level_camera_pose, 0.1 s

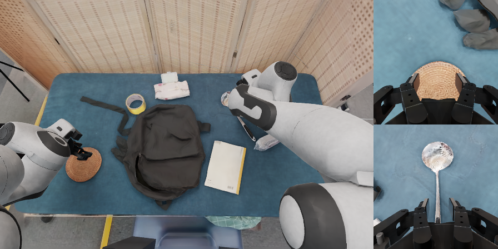R 242 783 434, -10 98 18, 88 0 48, 33. L -442 807 248, 13 98 17, 79 0 -61, 58. Camera 888, -1 91 41, 100 1 0
R560696359490598518588500548033 L389702312513598517579500439058

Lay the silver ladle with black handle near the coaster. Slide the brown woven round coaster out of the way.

R561704358490598518588500548034 L392704314519595525579500439058
